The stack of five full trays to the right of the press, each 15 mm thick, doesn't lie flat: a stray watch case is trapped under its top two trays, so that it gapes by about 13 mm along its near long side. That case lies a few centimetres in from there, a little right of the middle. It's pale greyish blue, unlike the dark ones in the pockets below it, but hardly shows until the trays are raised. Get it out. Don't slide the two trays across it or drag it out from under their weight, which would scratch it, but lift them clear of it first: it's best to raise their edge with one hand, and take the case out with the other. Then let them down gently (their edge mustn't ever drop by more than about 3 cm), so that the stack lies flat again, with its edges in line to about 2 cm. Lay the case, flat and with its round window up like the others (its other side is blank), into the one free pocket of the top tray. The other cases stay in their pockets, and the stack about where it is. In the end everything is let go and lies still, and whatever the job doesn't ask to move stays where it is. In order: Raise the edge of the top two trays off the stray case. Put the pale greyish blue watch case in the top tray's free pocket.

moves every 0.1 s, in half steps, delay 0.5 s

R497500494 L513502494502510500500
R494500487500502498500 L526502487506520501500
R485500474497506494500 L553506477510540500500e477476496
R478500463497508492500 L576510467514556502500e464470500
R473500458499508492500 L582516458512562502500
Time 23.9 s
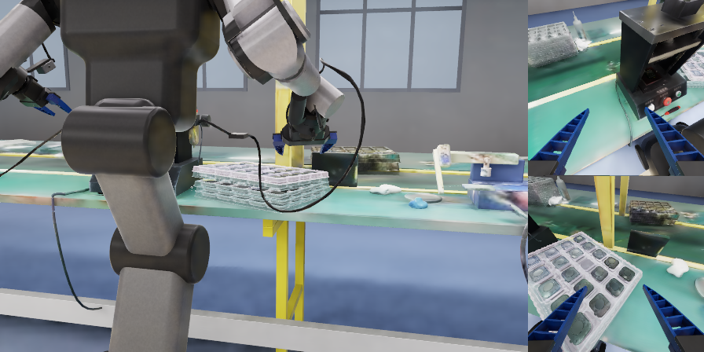C511 R528548584497557582600497507102e505482469 L350524620548559564581498442102e344498518

R472502456496508490500 L586514455514564502500
R472502454497508492500 L591512460516564501500e469488532
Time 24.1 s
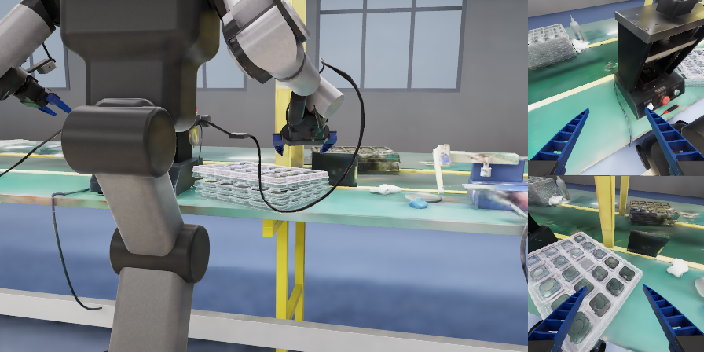C511 R527548582497558582600496506102e503481468 L352524619552558562577500436102e343497518

R472500456499508492500e456452479 L595512460518564499500e464484537
R470506454499504496500 L606524458522558498500
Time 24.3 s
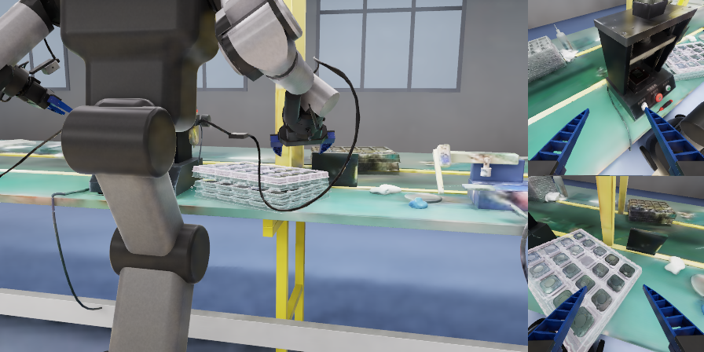C511 R526548580500558581600493504102e500480467 L358524617561556556566504425102e341496518

R464508457502498500500 L619530462528550495500
R462514456504490501488 L634530463531546491500
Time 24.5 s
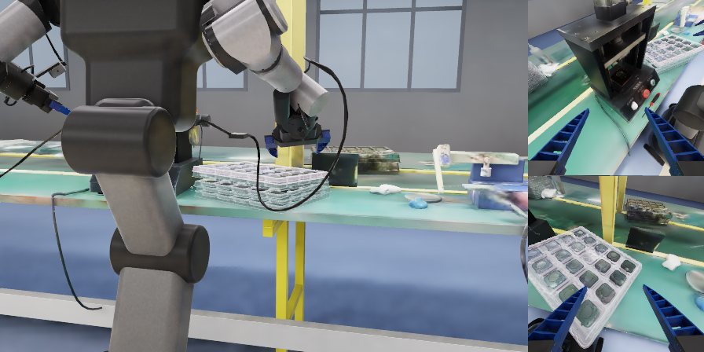C511 R523548576505559581599489502102e494477464 L367526612572554543546509412102e338494520

R458518456507486505488 L638532464533544488500e514524524
R451524450507480505485e669456552 L638532466534544488500e508520533
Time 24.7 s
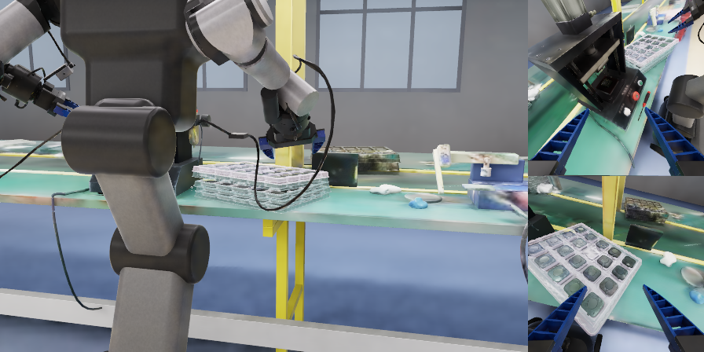C511 R520548570510559580599485498102e488471462 L379527606582551525518518403102e335494525

R449524450509476505490 L637536459533544490500
R456520457509480505487 L634534467533538488500
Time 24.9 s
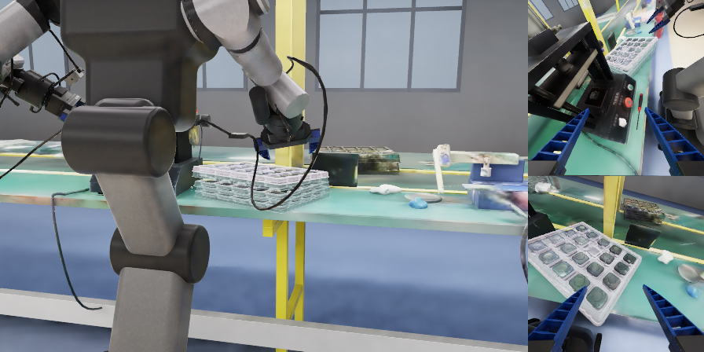C511 R518548567511557581599484498102e494465460 L391531602586548514500528404102e336497528

R461518462509482505491 L629532470530534487500e534536547
R470520467511486506490 L618528476527524489500e531528539
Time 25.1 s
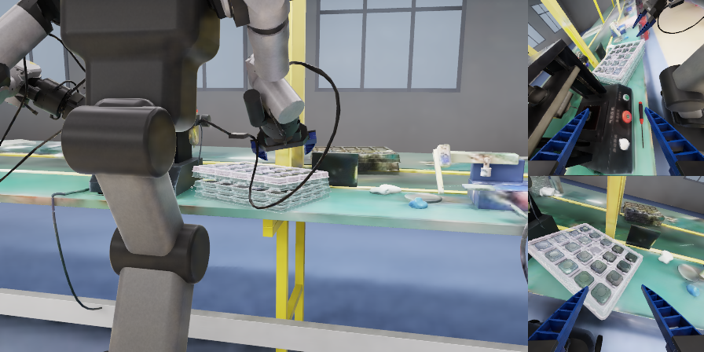C511 R516548565510555583599485498094e506459461 L401533600589545508490537408102e339499529

R477524471511490506493 L606530478523518492500
R490530479512496510500 L605526482522514488500
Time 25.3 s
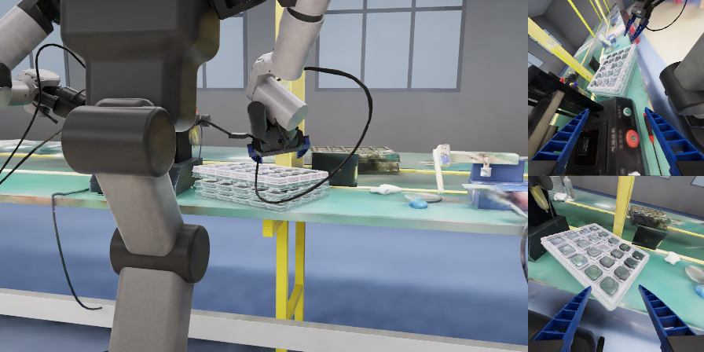C511 R510551559501551586599486507082e523456467 L419538595591541497474552419102e342503534

R502536486514502512500 L603526485522514488500
R509538490514502512500 L601526483521512490500
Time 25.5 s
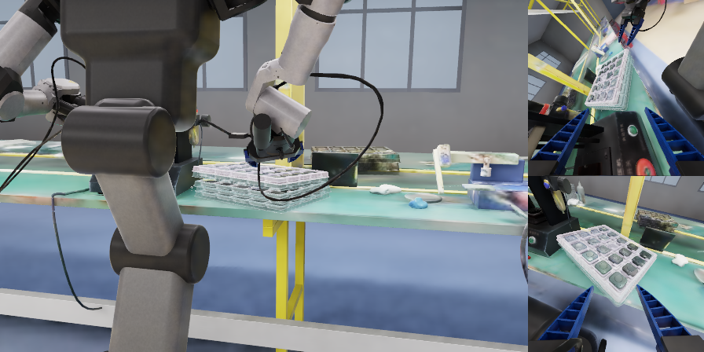C511 R506552555495547588598488513074e528457469 L432542593593537491468563429102e346507538

R509538490514504512500 L597526486521512490500
R507528495509502507500 L571518488515508491500
